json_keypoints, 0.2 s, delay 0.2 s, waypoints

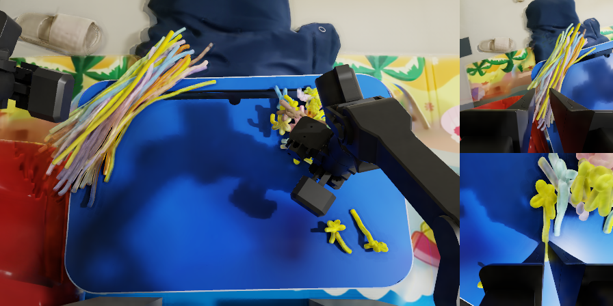R 304 -161 15, 0 0 -100, 82 -58 0, 2. L 390 294 193, 43 -13 -89, -27 -96 1, 18. Camera 140 6 716, 27 1 -96, 1 -100 -1
{"right": {"points": [304.3, -161.0, 135.4, 295.2, -154.5, 15.4, 313.0, -167.1, 15.4]}, "left": {"points": [338.4, 308.7, 300.0, 385.1, 275.3, 192.9, 395.1, 312.0, 192.7]}}

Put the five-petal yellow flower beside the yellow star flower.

{"right": {"points": [299.4, -156.3, 140.4, 290.9, -150.1, 20.5, 307.2, -161.6, 20.4]}, "left": {"points": [338.6, 308.8, 300.2, 385.2, 275.4, 193.0, 395.3, 312.6, 192.8]}}
